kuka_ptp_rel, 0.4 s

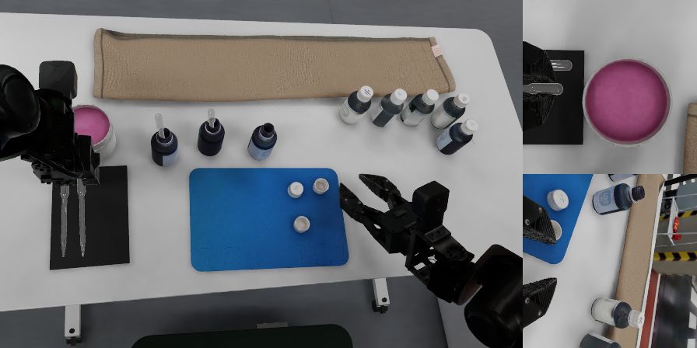R joints 5 -36 32 -103 -31 14 -13, 448 -145 51, 80 32 -52, 38 -93 1, 42. L joints -61 49 -76 -65 110 58 32, 461 356 34, 11 0 -99, 4 -100 0, 10. Camera 147 209 855, 36 -20 -91, -8 -98 18

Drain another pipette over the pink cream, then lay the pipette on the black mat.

R: PTP_REL {A1 -3.06, A2 0.04, A3 3.28, A4 0.18, A5 1.15, A6 2.11, A7 4.00}
R: GRIP(37.7)
L: PTP_REL {A1 0.23, A2 -1.47, A3 -0.81, A4 2.24, A5 -1.82, A6 -0.70, A7 -2.20}
L: GRIP(0.0)
